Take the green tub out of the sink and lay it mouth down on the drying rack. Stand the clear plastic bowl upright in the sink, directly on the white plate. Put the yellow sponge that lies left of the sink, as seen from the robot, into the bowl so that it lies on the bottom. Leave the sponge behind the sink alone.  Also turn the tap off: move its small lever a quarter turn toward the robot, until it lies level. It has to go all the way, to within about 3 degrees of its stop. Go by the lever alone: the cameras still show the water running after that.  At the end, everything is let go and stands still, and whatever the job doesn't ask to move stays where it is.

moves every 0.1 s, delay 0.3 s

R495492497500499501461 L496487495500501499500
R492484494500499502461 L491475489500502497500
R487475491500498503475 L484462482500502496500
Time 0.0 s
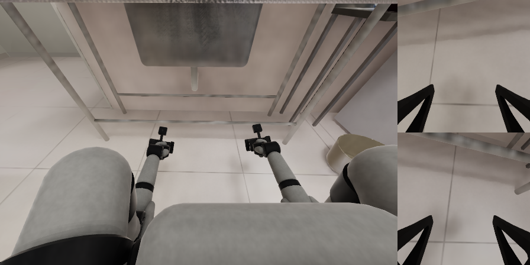C545 R588658382513568572598479502089e577604266 L448662381490569572598518496089e457605265

R485476485498497503495 L481458477500503496500
R481474483498496504500 L483454474500504494500
R478471484498496504500 L481452473500504494500
R478470484498496504500 L482450474500504495500
R479470484499496504500 L483451474499505495500
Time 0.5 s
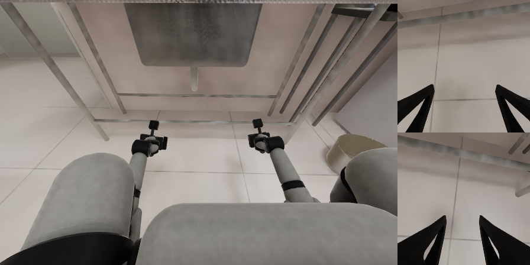C545 R582646380508568573598483505049e578604262 L443643375498568574599511493089e449605257

R479470484499496504500 L483451474498506495500
R480471484498496504500 L481451473498506496500
R480469485498496504500 L480453472497506498500
R479467486499496504500 L479455471495507500500
R479467488499497505500 L478455471494508501500
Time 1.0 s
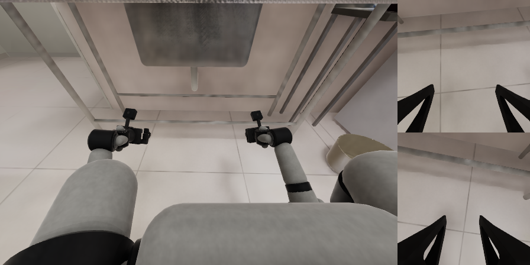C545 R571629373498569572599491512049e579605260 L432615362510567573599501485089e438600248

R481466489500497504500 L477453471494509502500
R484471492501497503500 L477457472494508502500e464454483
R488477494501498502500 L477461473494507502500e469452481
R495488497 L481470477494506502500
R499494499 L487476482495506501500
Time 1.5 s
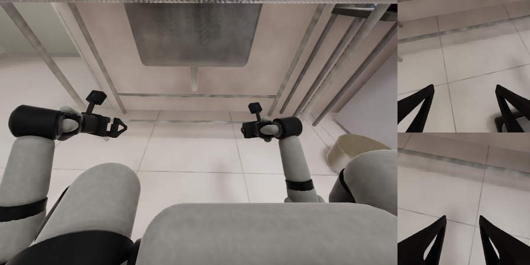C545 R560613366487571569598499520049e577606261 L420589347519572567596500473089e423586243

L494491490497504500500
L497500497
L499504500
hold
hold
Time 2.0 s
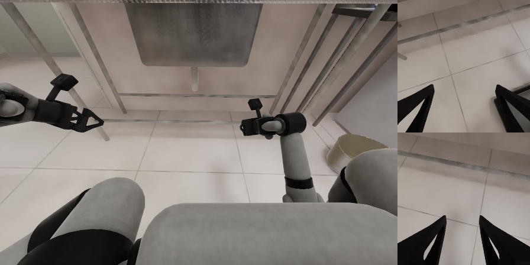C545 R558609364485571569598500521049e575605263 L413576338523576561594499465089e414570237

hold
hold
R501493500e499493500 L500493500e500492500
R501486500e499486501 L500486500e500485500
R499481500e499480500 L500480500e500480501
R498480500e500479500 L500478500e500478501
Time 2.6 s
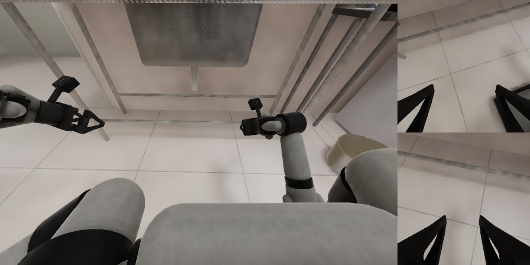C545 R558609364486570570598500520049e575605263 L413577338524576560593499464089e414570237

R498479500e500478500 L500478500e500478501
R499479500e500478500 L500478500e500478501
R499479500e500478500 L500477500e500477501
R499479500e500478500 L500477500e500477501
R500479500e500478500 L500478500e500478501
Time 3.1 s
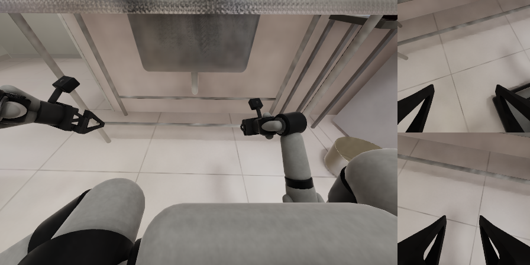C545 R558608371485570569598500521049e576604270 L412576342523577560594499466089e415569241

R501479500e500478500 L500478500e500478501
R501479500e500478500 L500477500e500477501
R500479500e500478500 L500477500e500477501
R500479500e500478500 L500478500e500478501
R500479500e500478500 L500477500e500478501
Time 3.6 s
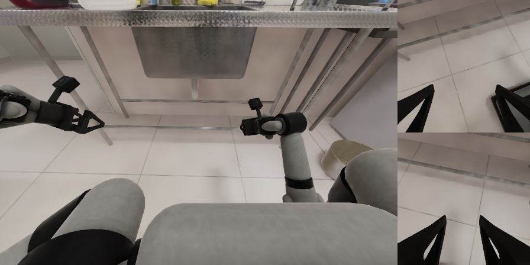C545 R557607363485570569598500521049e575604262 L412575336523577560594499465089e414569234

R500479500e500478500 L500478500e500478501
R500479500e500478500 L500477500e500477501
R501479500e500478500 L500478500e500477501
R501479500e500478500 L500478500e500478501
R500479500e499478500 L500477500e500478501
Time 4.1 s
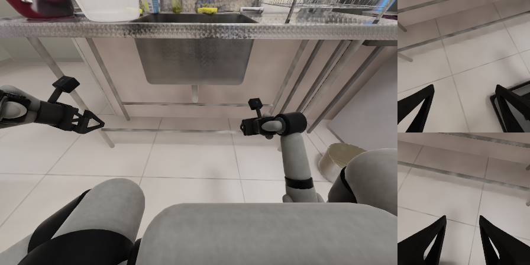C546 R558605364485570569598500522049e577601262 L413573335523577560594499466089e415566234

R499479500e499478500 L500477500e500477501
R499479500e500478500 L500478500e500477501
R498479500e500478500 L500478500e500478501
R499480500e500478500 L500478500e500478501
R500479500e500478500 L500478500e500478501
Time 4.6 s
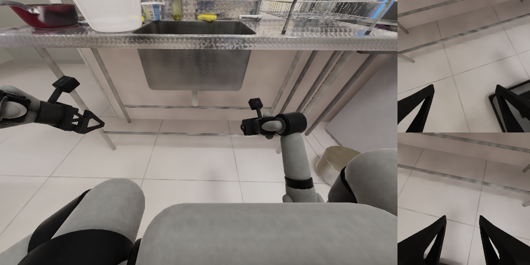C545 R555608366486570570598499521049e572604265 L409576339523577560594499465089e411569238

R500479499e500478500 L500478500e500477501
R500479500e500478500 L500478500e500477501
R500479500e500478500 L500477500e500478501
R500479500e500478500 L500478500e500478501
R500479500e500478500 L500478500e500478501
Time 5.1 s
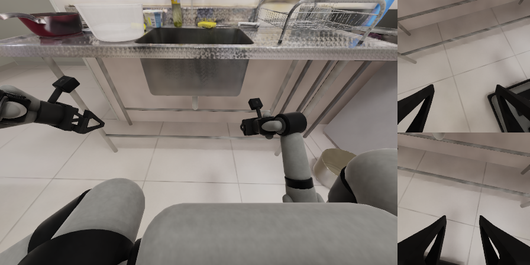C546 R555606364485570569598500522049e573603263 L409574336523577560594499466089e412568235

R500479500e500478500 L500478500e500478501
R500479500e500478500 L500478500e500477501
R501479500e500478500 L500478500e500477501
R500479500e500478500 L500478500e500478501
R500479500e500478500 L500477500e500478501
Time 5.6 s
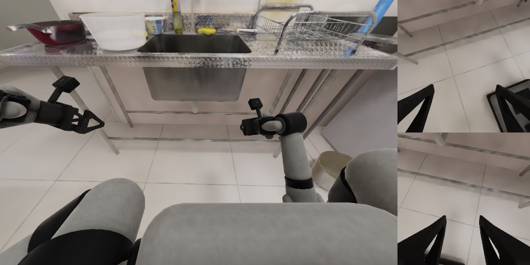C546 R555605364485570569598500521049e574602262 L410573336523577560594499465089e413567234

R500480500e500478500 L500478500e500478501
R500479500e500478500 L500478500e500477501
R500479500e500478500 L500478500e500478501
R500479500e500478500 L500478500e500478501
R500479500e500478500 L500478500e500478501
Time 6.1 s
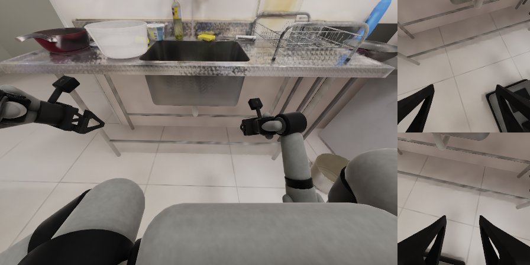C546 R557608366485570569598500521049e575605264 L412576339523577560594499465089e413570237

R500479500e500478500 L500478500e500477501
R500479500e500478500 L500478500e500477501
R500479499e500478500 L501478500e500478501
R500479499e500478500 L500478500e500478501
R500479500e499478501 L500478500e500478501
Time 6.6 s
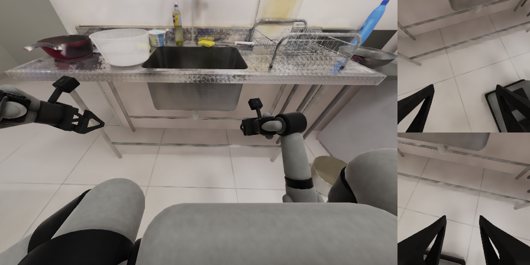C547 R554609362485570569598500521049e573605261 L409577334523577560594499465089e412570233

R500479500e499478501 L500478500e500478501
R500479500e500478500 L500478500e500478501
R499479500e500478500 L500478500e500477501
R499479500e500478500 L500478500e500477501
R499479499e500478500 L500478500e500478501
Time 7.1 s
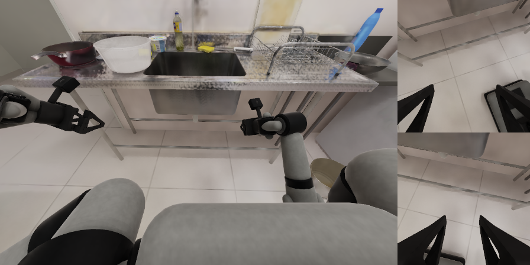C546 R557605368486570570598500520049e574601267 L411573342523577560593499464089e412566240

R499479499e500478500 L500477500e500478501
R500479500e500478500 L500478500e500478501
R500479500e500478501 L500478500e500477501
R499479500e500478500 L500478500e500477501
R499479500e500478500 L500478500e500478501
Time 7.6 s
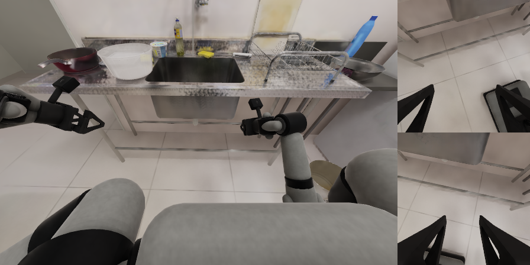C546 R555606364485570569598500521049e574603263 L410574336523577560594499465089e412568235

R500479500e500478500 L500477500e500477501
R500479500e500478500 L500477500e500477501
R500479499e500478500 L500478500e500478501
R499485499e500484500 L500484500e500484501
R500492500e499491501 L500490500e500491501
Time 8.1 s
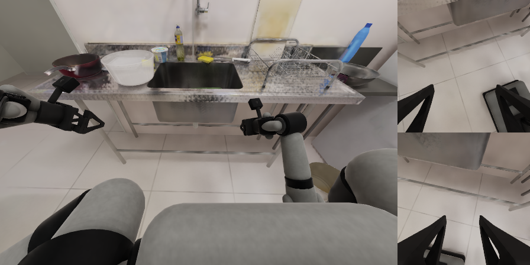C546 R553607364485570569598500521049e571604263 L408575337523577560594499465089e410569236

R501497500e499496500 L500495500e500496501
Re500497500 L500498500e500497501
Re500498500 Le500498500
Re500498500 L500498500e500498501
L500498500
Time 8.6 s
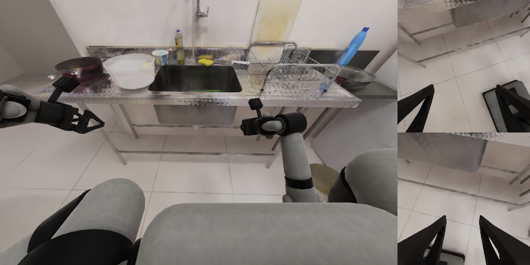C546 R556608364485570569598500522049e575605263 L411576336523577560594499466089e414570234

L500498500
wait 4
R499492500e499492501 L500492500e500491500
R499485500e499485501 L500485500e500484500
R500480500e499480501 L500480500e500479501
R500478501e499478501 L500479500e500478501
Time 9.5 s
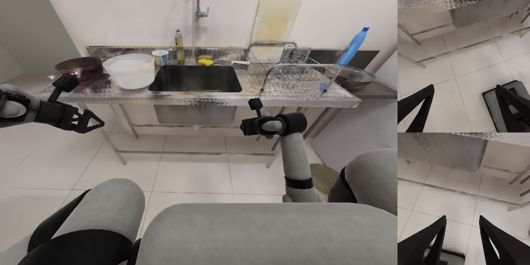C546 R556608364485571569598500522049e575604263 L411576336523576560594499466089e414569234

R500478501e499478501 L500479499e500478500
R499478500e499478501 L500479499e500478500
R499478500e499478501 L500479500e500478501
R500479500e499478501 L500479500e500478501
R500478500e499478501 L500479500e500478501
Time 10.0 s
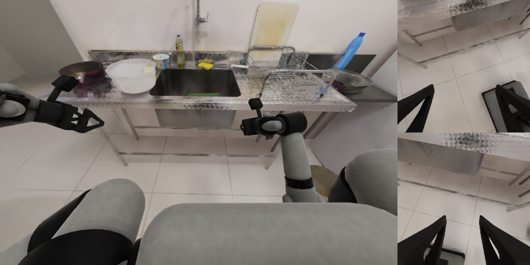C546 R556607364484570569597500522049e575604263 L411574335522576561594499466089e414568234

R500478500e499478501 L500479500e500478501
R499478500e499477501 L500479500e500478501
R499478501e499477501 L500479500e500478501
R500478501e499477501 L500479500e500478501
R500478501e499478501 L500479500e500478501
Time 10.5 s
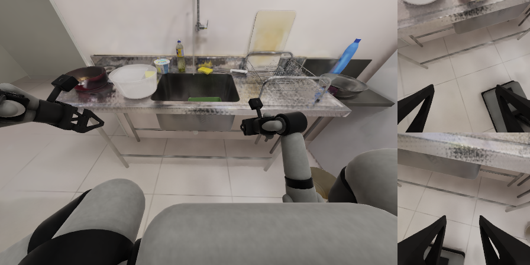C546 R554605362484570569597500522049e573602262 L409572334522576561594500466089e412566232

R500479501e499478501 L500479500e500479501
R499479500e499478501 L500479500e500479500
R499479500e499478501 L500479500e500478500
R500479500e499478501 L500480499e500478500
R500479500e499478501 L500480499e500478500
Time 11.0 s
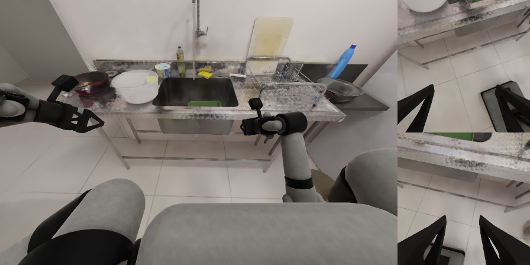C546 R555607365484570569598500522049e574604264 L410575336522576561594499466089e413569235

R500479500e499477501 L500480500e500478501
R500478501e499477501 L500479500e500478501
R500481501e499480501 L500481500e500481501
R500488500e499487501 L501489500e500488501
R501495500e499493499 L501496500e501495501
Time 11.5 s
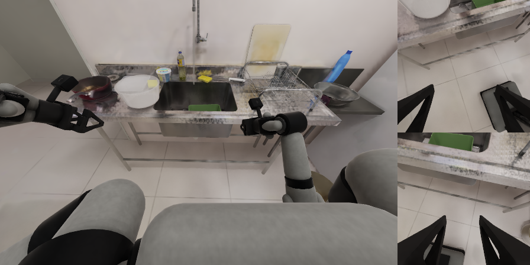C546 R553602369485570569598500522049e571600268 L408570341523576560594499465089e410564240

Re499496499 Le501498500
Re499498499 Le500499500
Re499499499 Le500499501
hold
hold
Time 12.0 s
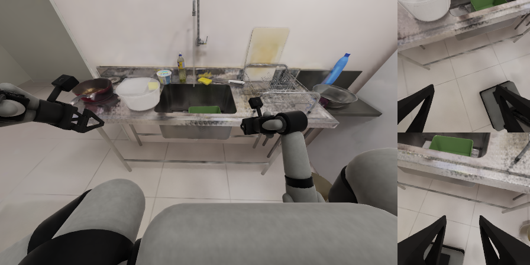C546 R555606366485570570598500521049e573603265 L410574339523576560594499465089e411568237

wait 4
B505501499
B510503499
B515504499
B517505499
B518505500
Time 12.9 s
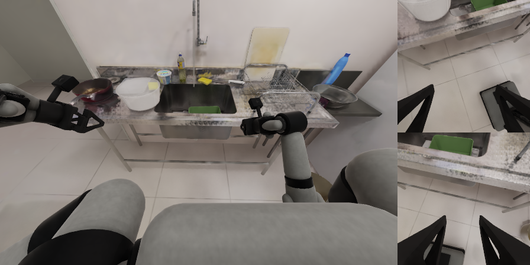C546 R555606366485571569598500521049e573603265 L410574339523576560594499465089e411568238

B518505500
B518505500
B518505499
B518505499
B519505500
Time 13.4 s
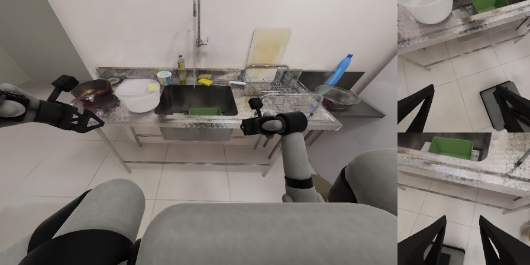C546 R555609364485571569598500522049e574606263 L410577336523576560594499466089e412571234

B519505500
B519505499
B518505499
B518505499
B518505499
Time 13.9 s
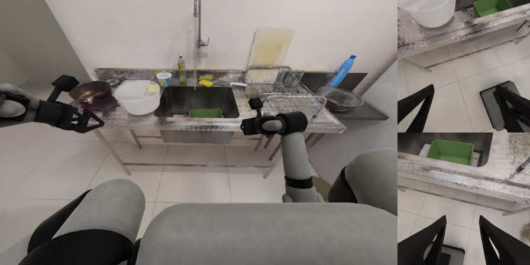C545 R551609370485571569598500521049e569606269 L406577343523576560594499465089e407570241

B518505499
B518505500
B518505500
B518505499
B518505499
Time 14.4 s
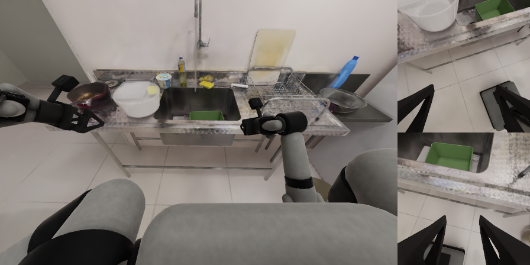C546 R561607364485571569598500521049e579604263 L416575337523576560594499465089e417569236

B518505500
B518505500
B518505499
B518505499
B519505499
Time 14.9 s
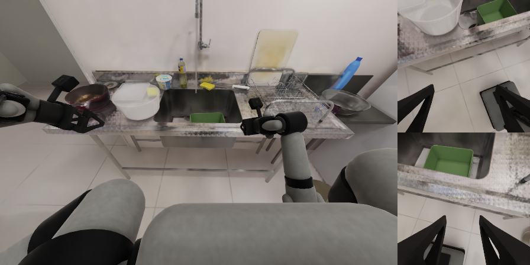C545 R556607366485571569598500521049e574604265 L411575339523576560594499465089e413568237

B519505499
B519505500
B518505500
B518505499
B518505499
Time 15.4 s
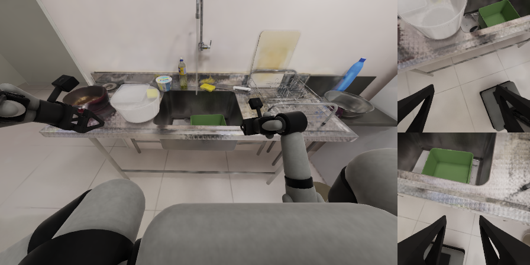C546 R553606365485571569598500521049e571603264 L407574338523576560594499465089e409568236

B518505499
B518505500
B518506500
B518506499
B518505499
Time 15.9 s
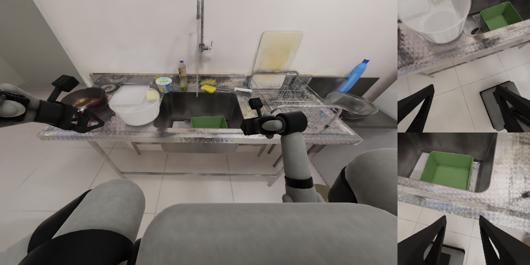C546 R555608365484571569597500522049e574605264 L410575336522576560594499466089e413569234

B519505499
B519505499
B519505500
B518505500
B518505499
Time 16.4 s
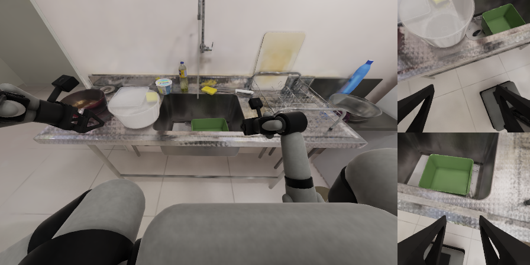C546 R553609369484571569597500522049e572606269 L408577340523576560594499466089e411570239

B518505499
B518505500
B518505500
B518505499
B518505499
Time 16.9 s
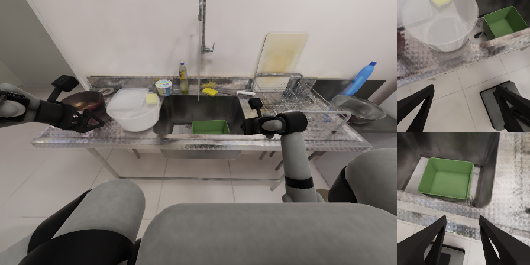C546 R555610364485571569598500522049e573607263 L410578336523576560594499466089e412571234

B518505499
B519505499
B519505500
B519505500
B518505499
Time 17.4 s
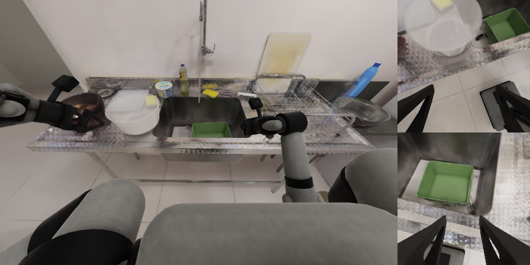C545 R553611367485571569598500521049e571608266 L407579339523576560594499465089e409572238

B518506499
B518506499
B518505500
B518505500
B518505499
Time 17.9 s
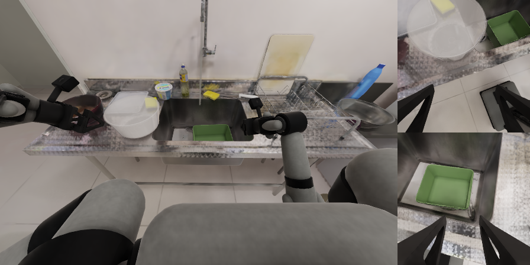C545 R554606366485571569598500522049e573603266 L409574338523576560594499466089e411567237

B518505499
B518505499
B518505499
B518505500
B519505500
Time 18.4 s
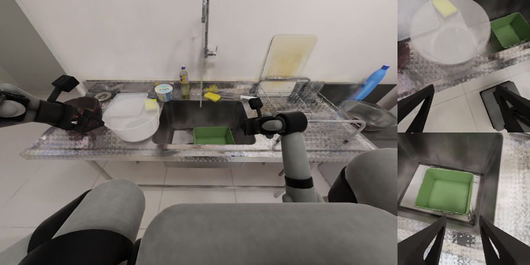C545 R554611363485571569598500522049e572608262 L409579335523576560594499465089e411572234

B519505499
B519505499
B518505500
B518505500
B518505499
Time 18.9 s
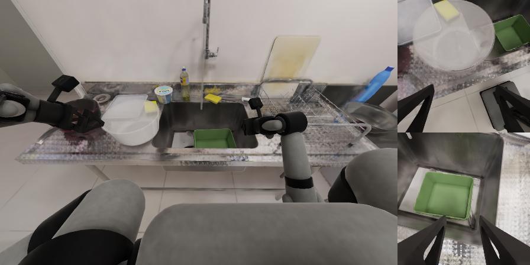C546 R557610360485571569598500521049e574607259 L411578333523576560594499465089e413571232

B518505499
B518505499
B518505500
B518505499
B518506499
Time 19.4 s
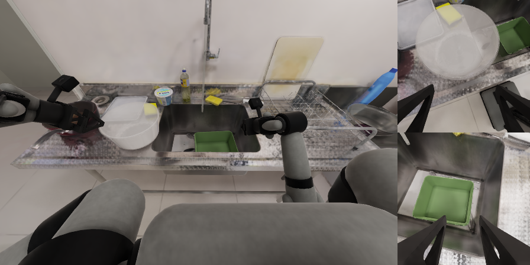C546 R555608364485571569598500521049e573605263 L410576338524576560593499464089e411570237

B518506499
B518505500
B518505500
B518505499
B518505499
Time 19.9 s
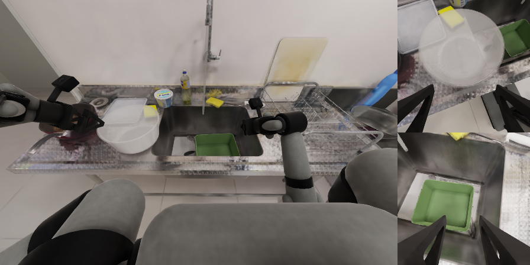C546 R555614363486571569598500520049e572611262 L410582337524576560593499464089e410576236

B519505499
B519505499
B519505500
B518505500
B518505499
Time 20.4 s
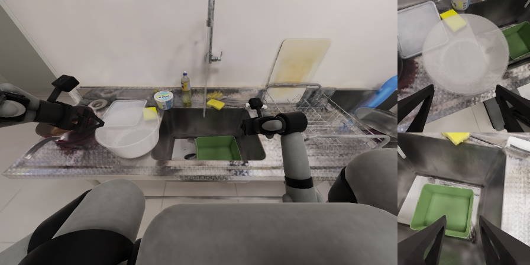C546 R553613365485571569598500522049e571610264 L408580337523576560594499465089e410574235

B518505499
B518505500
B518505500
B518505499
B518505499
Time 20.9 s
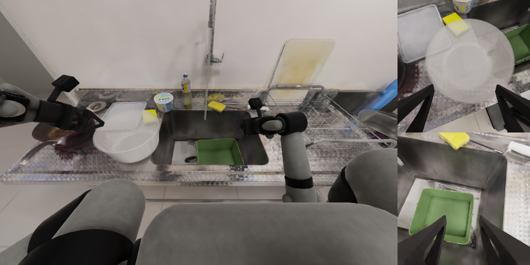C546 R556611367485571569598500522049e574608266 L411579339523576560594499465089e413572238

B518505499
B518505499
B518506500
B518506500
B519505499
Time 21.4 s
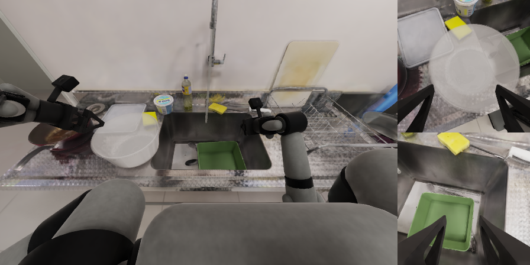C546 R556607364485571569598500521049e573604263 L410575337523576560594499465089e412568236

B519505499
B519505499
B518505499
B518505500
B518505500
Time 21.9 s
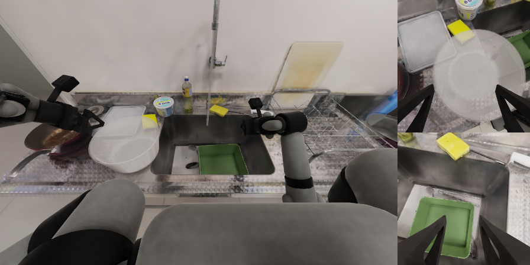C546 R558611362484571569598500522049e576608261 L413579334523576560594499466089e415572232

B518505499
B518505499
B518505499
B518505500
B518505500
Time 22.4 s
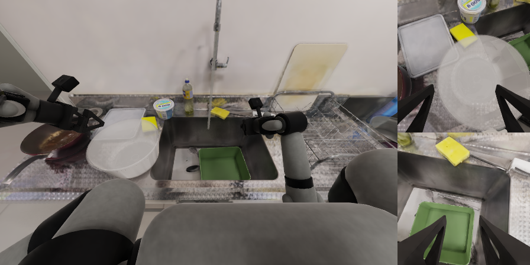C546 R556606366485571569598500522049e575603265 L411574338523576560594499466089e414568236

B519505499
B514504499
B509503500
hold
hold
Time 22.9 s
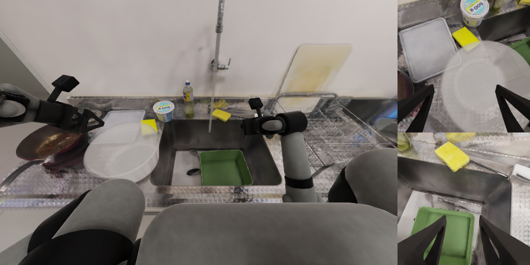C546 R559607366485571569598500522049e577604265 L413574339523576560594499465089e416568237

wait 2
R502510499498501500500
R504520497497502500500
R507534494495504500500
R509543492493505500500
R510548491492505500500
